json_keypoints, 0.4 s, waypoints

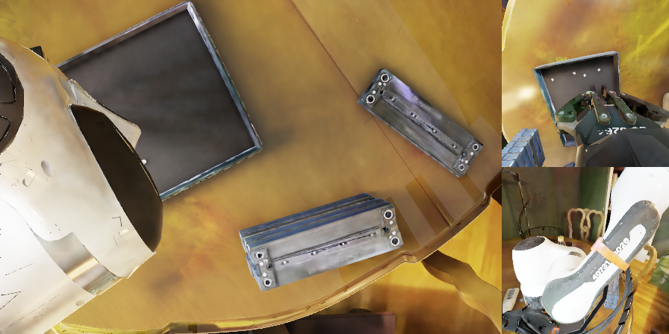R 576 336 32, -3 2 -100, 95 31 -2, 22. Camera 583 223 681, -9 -15 -98, 2 -99 15
{"arm": {"points": [579.2, 332.7, 151.5, 556.1, 329.2, 32.0, 596.1, 342.0, 31.3]}}

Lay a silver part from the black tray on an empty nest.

{"arm": {"points": [588.8, 342.2, 141.0, 568.0, 335.9, 21.2, 607.8, 348.3, 20.9]}}
